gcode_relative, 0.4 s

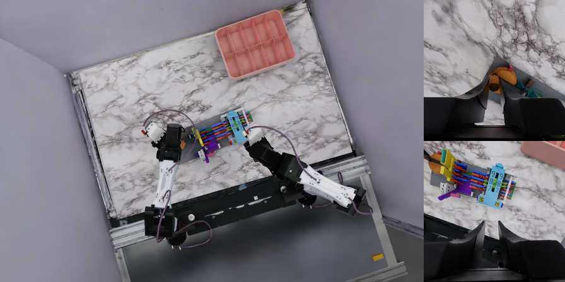R 232 -116 217, 60 24 -77, 38 -93 0, 30. L 346 214 70, 42 28 -86, 57 -82 1, 21. Camera 228 49 1462, 5 -1 -100, -29 -96 0

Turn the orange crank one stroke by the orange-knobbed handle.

T1 G91 G1 X0.0 Y0.0 Z0.0 A0.0 B0.0 C0.0 S30.0
T2 G91 G1 X11.6 Y-8.9 Z-0.1 A0.0 B0.0 C0.0 S17.3
